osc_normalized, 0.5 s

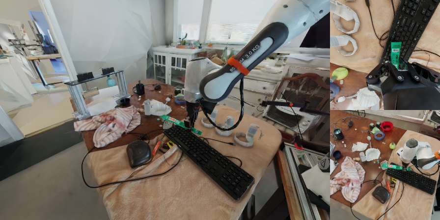R 549 26 98, -1 0 -100, 2 100 0, 30. Camera 389 539 522, 45 -73 -51, -85 -52 -1

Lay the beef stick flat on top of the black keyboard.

[-0.416, 0.315, -0.302, -0.007, -0.011, -0.353, 0.99]
